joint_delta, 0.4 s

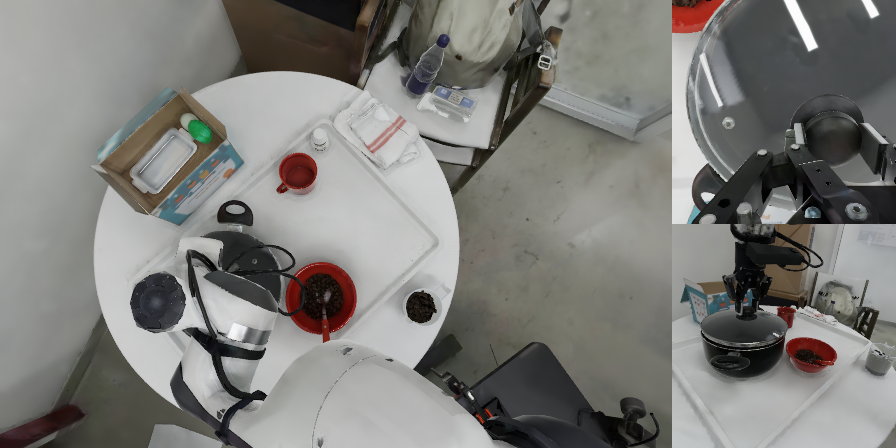R joints -7 43 24 -101 -31 143 30, 658 187 166, 10 2 -99, -10 99 1, 45. Camera 508 5 981, 15 -10 -98, -56 -83 0

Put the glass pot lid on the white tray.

R394391505383507529411460
